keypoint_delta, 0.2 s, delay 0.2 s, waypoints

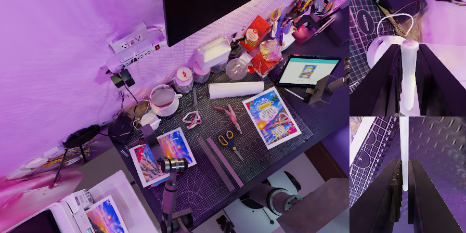R 686 1069 295, -2 100 -4, 46 4 89, 6. L -152 1009 129, -37 75 56, -27 -66 71, 12. Camera 1151, -1 98 19, 100 1 0

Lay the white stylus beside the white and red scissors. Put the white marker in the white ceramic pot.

R424473486454493513450495503 L536455538498495502478485506
